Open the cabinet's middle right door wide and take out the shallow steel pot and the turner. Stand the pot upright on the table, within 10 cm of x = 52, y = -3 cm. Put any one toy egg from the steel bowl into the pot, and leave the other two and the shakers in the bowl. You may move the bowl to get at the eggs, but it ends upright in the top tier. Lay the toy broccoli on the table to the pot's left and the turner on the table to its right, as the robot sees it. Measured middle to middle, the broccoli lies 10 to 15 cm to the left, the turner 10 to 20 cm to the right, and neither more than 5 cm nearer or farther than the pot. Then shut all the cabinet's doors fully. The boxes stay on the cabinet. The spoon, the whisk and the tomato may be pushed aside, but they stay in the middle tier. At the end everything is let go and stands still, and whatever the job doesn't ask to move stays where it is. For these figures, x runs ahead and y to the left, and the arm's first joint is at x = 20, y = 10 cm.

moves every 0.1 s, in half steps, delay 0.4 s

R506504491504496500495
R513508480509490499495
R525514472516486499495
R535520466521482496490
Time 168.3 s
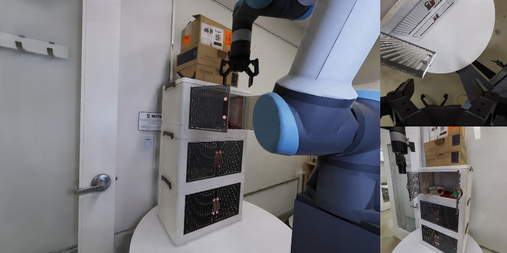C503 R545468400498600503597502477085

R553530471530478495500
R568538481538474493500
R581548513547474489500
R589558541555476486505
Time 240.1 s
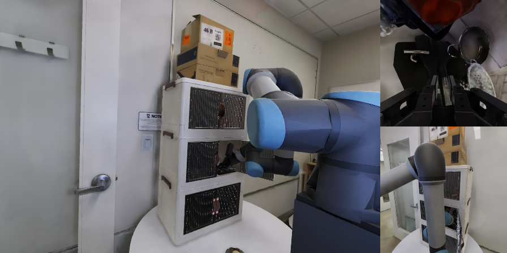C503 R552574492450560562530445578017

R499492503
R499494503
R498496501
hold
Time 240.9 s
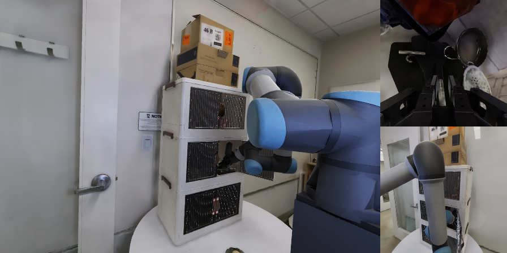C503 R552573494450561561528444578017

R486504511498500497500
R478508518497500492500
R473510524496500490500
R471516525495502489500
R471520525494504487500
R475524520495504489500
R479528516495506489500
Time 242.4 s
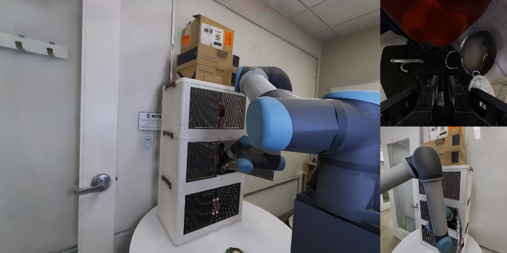C503 R546577497459568561524444579017

R508500495500500496500
R518498505500500493500
R525496513501502490500
R531496519501502490500
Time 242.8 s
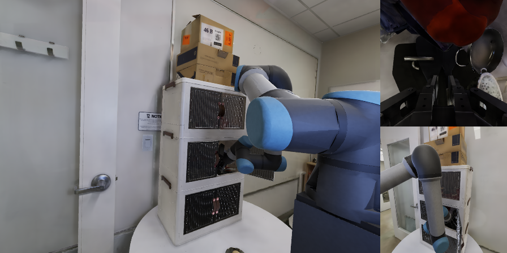C503 R546578493460569560524444580017

R536502520501502490500
R539510520499502491500
R538516519499500491500
R534520516497500492500
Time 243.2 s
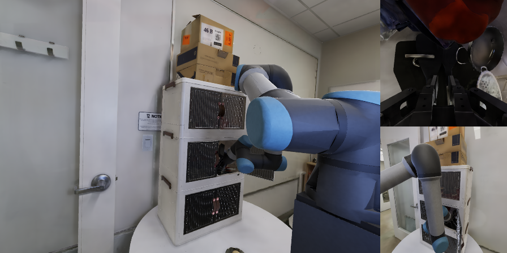C503 R548578494463570561522443579017

R525518510
R518516505
R510514501
R506512498
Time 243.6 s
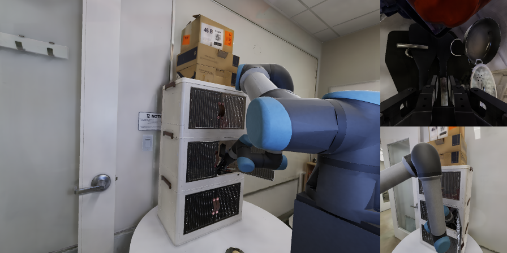C503 R552578496466571561521442579017

R505512497
R505510497
R505510497
R503508498
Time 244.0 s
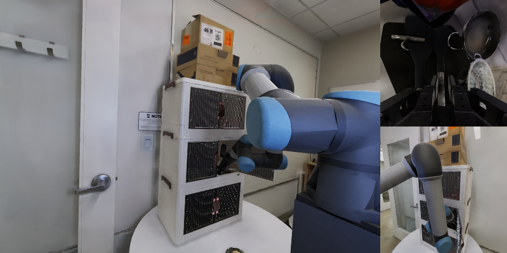C503 R554579497467572561519442579017

R502504499
hold
hold
hold
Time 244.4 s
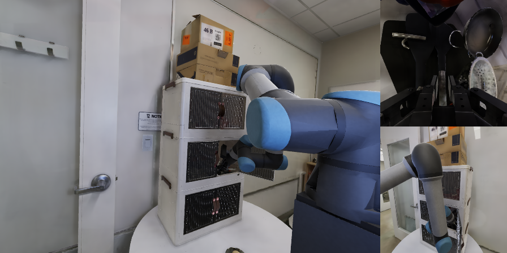C503 R554580497467573560520443580017

hold
R498498501500500500483
R498498501500500500483
R498498501500500500483
hold
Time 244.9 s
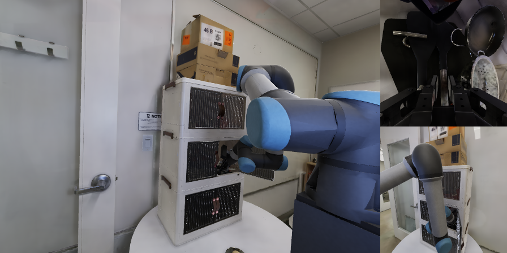C503 R554580497467573560520443580017

R500498500500500500491
R500498500500500500491
R500498500500500500491
R500498500
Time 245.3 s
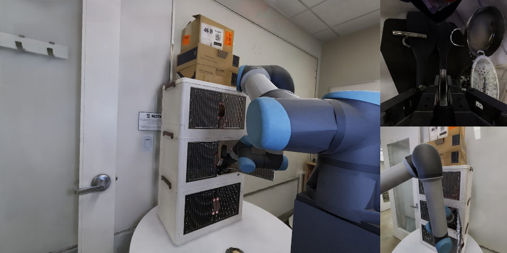C503 R554580497467573560520443580009

R500498500
R500498500
R500498500
R498498501
R498498501
R496484498506498498491
R492470495509496499491
R491460489515494498491
R489452486518492495491
R490456476519492493491
R494462468521492489491
R500470455522494486491
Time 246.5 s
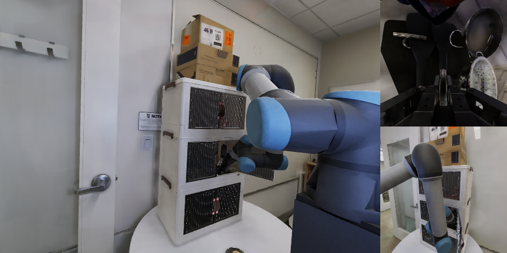C503 R554578496467572561519442579009

R508476445522498482491
R519478436517504482491
R530482431513510483491
R539486426507516484491
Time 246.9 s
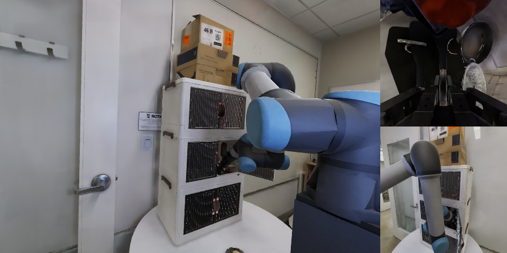C503 R553573493467568566514435575009

R547488425503520486491
R556490420499526491491
R564490415496530493491
R574486404494536499491
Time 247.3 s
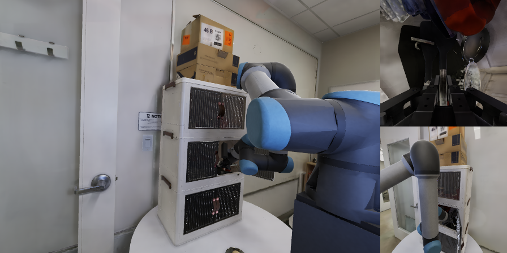C503 R555571486473565571511429570009

R581482392494540502491
R586478382493542507491
R589474375490544511491
R594464368492550514491
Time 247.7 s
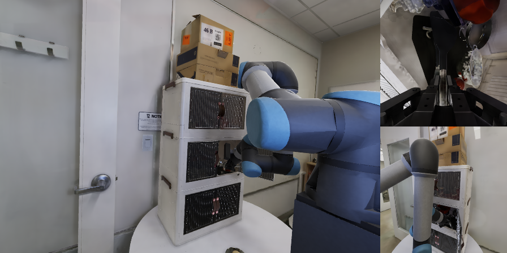C503 R561570476483567572516429569009

R599456360495556515491
R599464364495564510491
R598474370495568508491
R590514387492570505491
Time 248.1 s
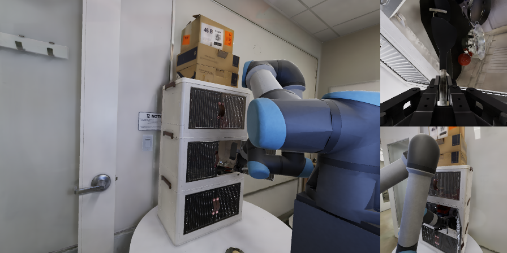C503 R572567461494569572530432567009

R582550401488572503491
R565608423486570504491
R554654443486570504491
R532692461490562506491
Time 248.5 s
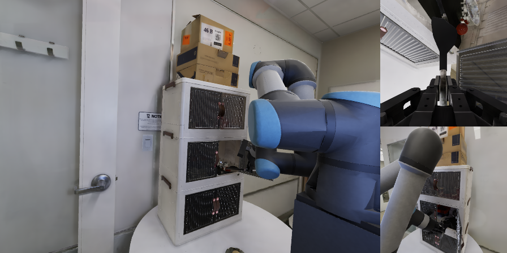C503 R583563446510571570549435558009

R518716472495554508491
R502730477500546507491
R493736478503538508491
R487736475507532507491
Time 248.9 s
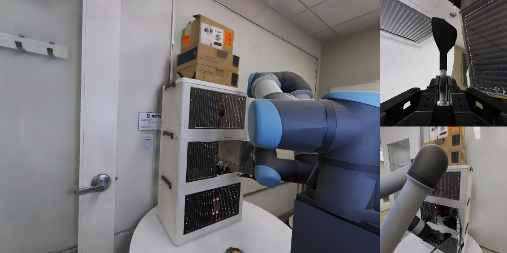C503 R591576437527575560566440545009

R483736473508526509491
R484722470510520508491
R483708468510514508491
R486680471509510506491
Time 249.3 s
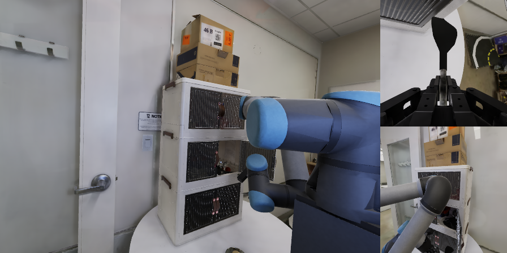C503 R592603436536576555575442532009

R490656473508506505491
R493624478506504501491
R495600482
R497578488
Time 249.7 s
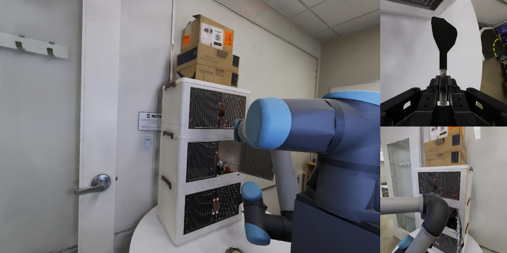C503 R590629433538575555579443523009

R496562490
R497544492
R497530492
R498520494
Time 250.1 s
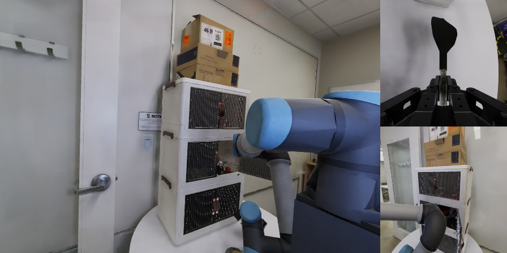C503 R589643431538574556580443520009

R498512494
R498508494
R500504496
hold
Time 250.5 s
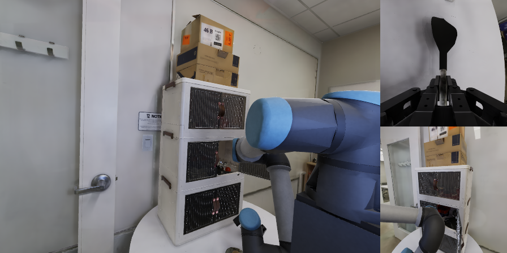C503 R589647431538573556580443520009

hold
hold
hold
R500498500500500500517
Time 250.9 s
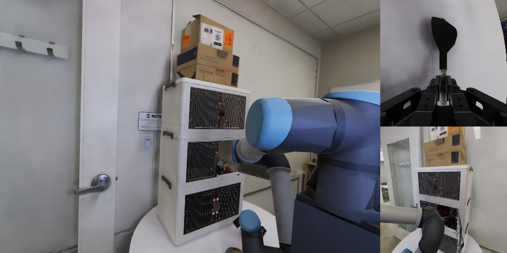C503 R589649430538574556580443520009

R500498500500500500517
R501498502500500500517
R501498502500500500517
R501498502501500502508
R502498503
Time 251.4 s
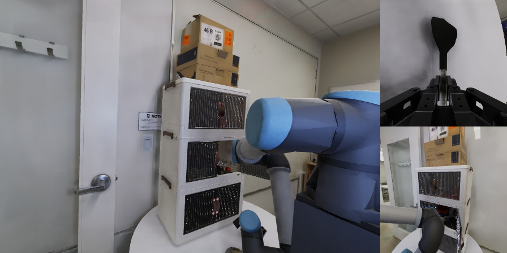C503 R589649430538574556580443520009

R502498503
hold
hold
hold
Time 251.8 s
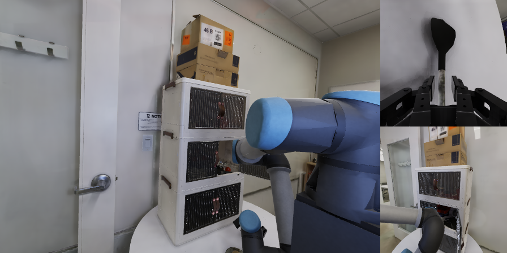C503 R589649430538574556580444520026

hold
hold
hold
hold
